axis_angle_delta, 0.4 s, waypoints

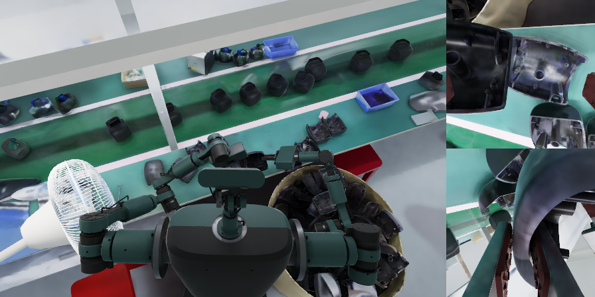R 454 -176 151, 16 91 -39, -80 35 49, 11. L 400 -36 182, 6 -33 -94, -28 90 -33, 86. Camera -103 18 1305, 46 0 -89, 2 -100 0

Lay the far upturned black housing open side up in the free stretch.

right position: 0.0 0.0 0.0; rotation: -0.52 0.85 -0.13 0.1; gripper: 0.0
left position: -1.5 -2.1 -0.1; rotation: 0.13 -0.23 -0.96 13.7
